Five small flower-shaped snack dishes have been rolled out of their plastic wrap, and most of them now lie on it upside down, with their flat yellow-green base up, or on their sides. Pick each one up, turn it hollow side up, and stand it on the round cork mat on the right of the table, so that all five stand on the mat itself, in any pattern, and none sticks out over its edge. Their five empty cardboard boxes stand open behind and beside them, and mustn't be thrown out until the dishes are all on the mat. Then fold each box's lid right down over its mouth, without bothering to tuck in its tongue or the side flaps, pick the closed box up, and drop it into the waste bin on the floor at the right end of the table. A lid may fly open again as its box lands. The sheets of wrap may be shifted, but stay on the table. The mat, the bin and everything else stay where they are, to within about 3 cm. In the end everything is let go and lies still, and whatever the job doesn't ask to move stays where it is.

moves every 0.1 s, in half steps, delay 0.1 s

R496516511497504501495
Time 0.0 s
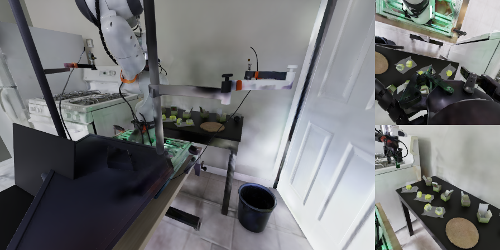C522 R428538512489599492402490517084e436448400

R493530525496508501495
R486558548484528503500
R479580567473546505500
R473596584460564512500
R470602600452576517500
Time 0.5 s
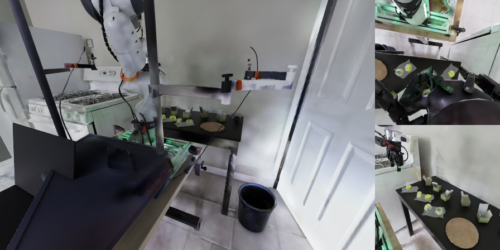C522 R427545516487598487405491531079e437444411

R469604608449582525500
R467604614447586530500
R467604614452588536500
R469602614455588539500
R472602613459588545500
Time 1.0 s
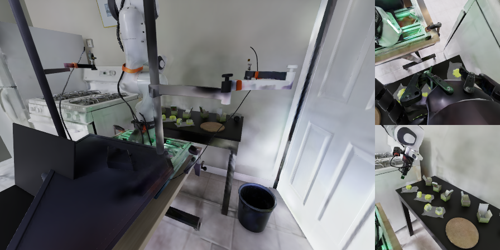C522 R421564531460587473435494576079e443440448

R474602614465588547500
R474602612472578545500
R477600609479570542500
R481582593486550529500
R486564578493532519500
